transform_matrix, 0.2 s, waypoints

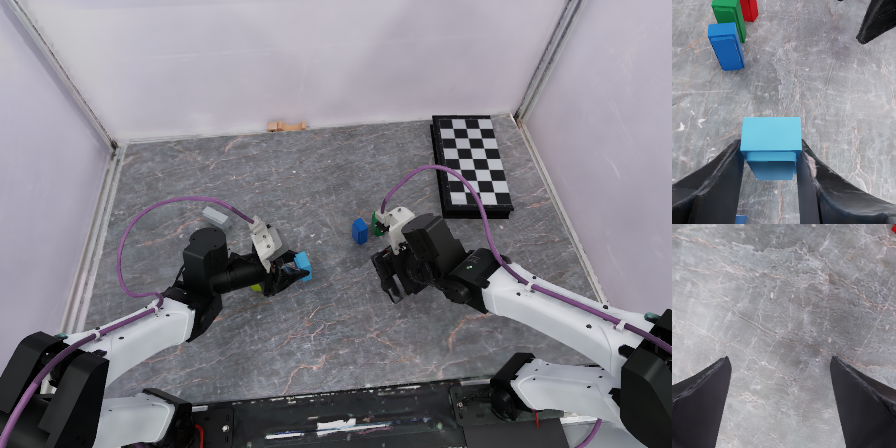R 244 -132 83, 55 35 -76, 52 -85 -2, 69. L 264 58 123, 32 -91 -25, -94 -33 -1, 31. Camera -100 9 843, 53 -3 -85, -9 -100 -2
right matrix: 0.654 0.524 0.546 0.244 0.388 -0.852 0.353 -0.132 0.649 -0.019 -0.760 0.083; gripper: 0.069
left matrix: 0.071 -0.944 0.323 0.264 -0.237 -0.330 -0.914 0.058 0.969 -0.011 -0.247 0.123; gripper: 0.031

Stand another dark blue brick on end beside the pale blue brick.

right matrix: 0.898 -0.054 0.436 0.222 -0.049 -0.999 -0.022 -0.229 0.436 -0.002 -0.900 0.090
left matrix: 0.073 -0.873 0.483 0.343 -0.176 -0.488 -0.855 -0.004 0.982 -0.023 -0.189 0.099; gripper: 0.021
